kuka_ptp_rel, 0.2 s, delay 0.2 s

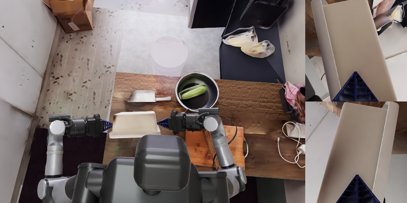R joints -14 -32 9 -109 -91 74 -12, 307 -22 198, 10 88 -46, -82 -19 -54, 0. L joints 6 42 17 -103 108 85 26, 287 211 200, 25 -85 -46, 85 -4 53, 0. Camera 24 0 1335, 33 1 -94, 5 -100 0

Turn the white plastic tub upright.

R: PTP_REL {A1 0.67, A2 -0.11, A3 0.03, A4 -0.96, A5 0.55, A6 -0.74, A7 13.39}
L: PTP_REL {A1 0.79, A2 1.31, A3 -0.83, A4 -0.29, A5 1.33, A6 -1.62, A7 -12.62}
